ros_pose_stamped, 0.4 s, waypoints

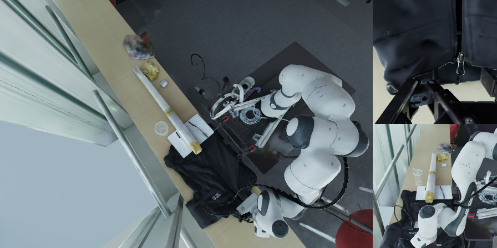R 518 416 53, -1 -1 -100, -100 -6 1, 60. Camera 700 -8 1102, -16 -23 -96, -82 57 0
pose: {position: {x: 0.5175, y: 0.4156, z: 0.0531}, orientation: {x: 0.729, y: -0.684, z: -0.001, w: 0.005}}
gripper: {position: 0.0603}

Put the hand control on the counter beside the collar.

pose: {position: {x: 0.4996, y: 0.3726, z: 0.1261}, orientation: {x: 0.654, y: -0.751, z: 0.001, w: 0.088}}
gripper: {position: 0.0602}
